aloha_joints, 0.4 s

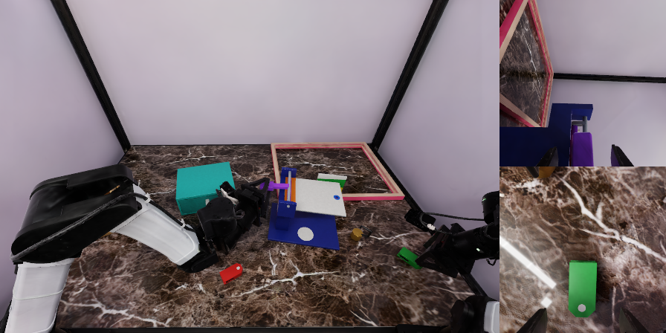R joints -28 66 31 -48 -21 -72, 184 -441 54, 29 25 -92, 65 -76 0, 58. L joints -63 124 55 73 -27 -92, 319 -39 159, 82 -57 5, 1 10 99, 42. Camera -89 1 581, 76 1 -65, 0 -100 -1
[-1.093, 2.164, 0.968, 1.266, -0.476, -1.611, 0.46, -0.491, 1.149, 0.546, -0.841, -0.374, -1.254, 0.63]

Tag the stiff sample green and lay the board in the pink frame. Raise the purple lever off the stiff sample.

[-1.093, 2.164, 0.968, 1.266, -0.476, -1.611, 0.46, -0.484, 1.157, 0.541, -0.839, -0.323, -1.234, 0.64]
